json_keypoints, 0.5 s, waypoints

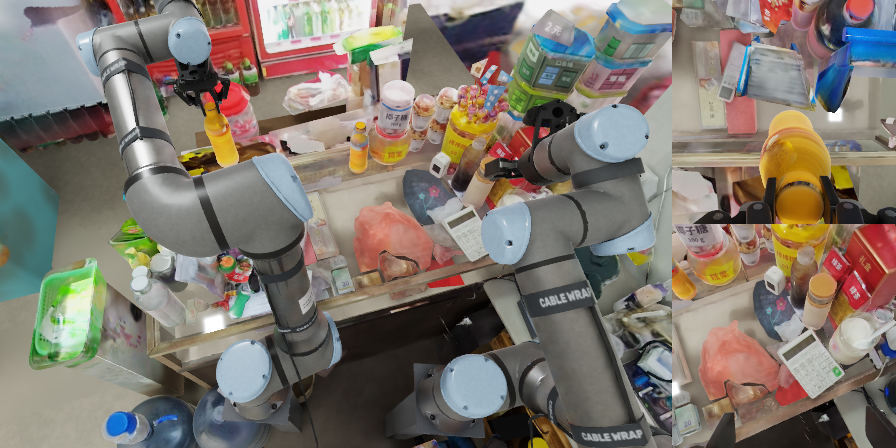R 375 -299 463, 46 -1 -89, -3 -100 0, 88. L 609 408 391, 0 -1 -100, -32 95 0, 33. Camera -151 43 1097, 52 2 -85, 6 -100 1
{"right": {"points": [319.3, -298.2, 569.2, 375.9, -245.7, 462.8, 373.1, -353.3, 462.6]}, "left": {"points": [609.8, 409.0, 511.0, 600.7, 433.4, 390.9, 617.8, 383.4, 391.1]}}

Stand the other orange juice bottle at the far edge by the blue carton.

{"left": {"points": [621.8, 412.3, 493.1, 616.8, 420.8, 373.1, 625.8, 403.0, 373.1]}}
